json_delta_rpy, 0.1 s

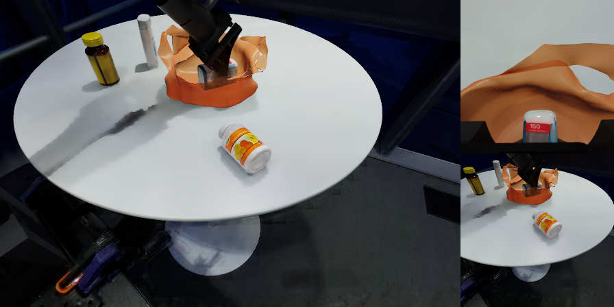R 530 -7 40, 67 -21 -72, -35 -93 -5, 38. Camera 149 -347 312, 53 40 -75, 64 -77 3

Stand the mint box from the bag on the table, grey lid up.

{"arm": {"position": {"x": -1.4, "y": -0.1, "z": 12.7}, "rotation": {"roll": -1.1, "pitch": 0.8, "yaw": 1.5}, "grip": 0.26}}
